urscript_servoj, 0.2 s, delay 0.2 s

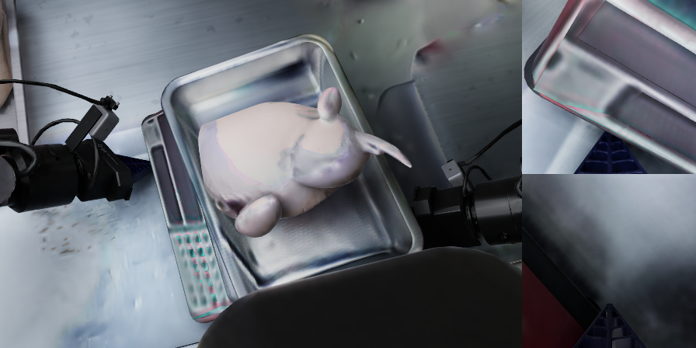R joints 15 -66 6 -115 -110 53 -52, 230 -203 14, 22 71 -67, -62 -43 -66, 0. L joints -30 37 -8 -82 81 76 133, 427 131 13, 19 -73 -66, -82 -48 30, 0. Camera 140 15 767, 29 -7 -95, -23 -97 0
servoj([0.2605, -1.1600, 0.1041, -2.0099, -1.9141, 0.9263, -0.9116]) # right
rq_move(255) # right
servoj([-0.5183, 0.6514, -0.1476, -1.4389, 1.4188, 1.3243, 2.3173]) # left
rq_move(255) # left

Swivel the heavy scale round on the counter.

servoj([0.3875, -1.1606, 0.0935, -2.1699, -1.8346, 0.7948, -0.8097]) # right
servoj([-0.6241, 0.5978, -0.1628, -1.3091, 1.4342, 1.3212, 2.3347]) # left
